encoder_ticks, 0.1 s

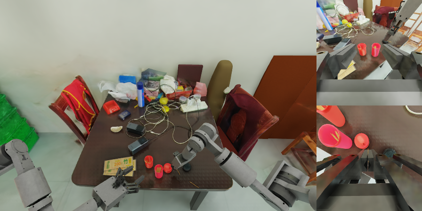R joints 126 -93 -115 -77 15 92 15, 483 -99 84, 20 12 -97, 51 -86 0, 1. L joints 45 70 41 -109 43 87 -121, 414 104 172, 68 -57 -45, -64 -77 0, 60. Torso joints 88. Base. Camera 105 -1 900, 73 0 -68, -1 -100 0
3478,987,745,1167,2218,3095,2224,1,2555,2846,2510,808,2538,3039,671,60,88,0,0,2048

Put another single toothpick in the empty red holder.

3466,985,736,1135,2205,3077,2234,1,2555,2846,2510,808,2538,3039,671,62,88,0,0,2048
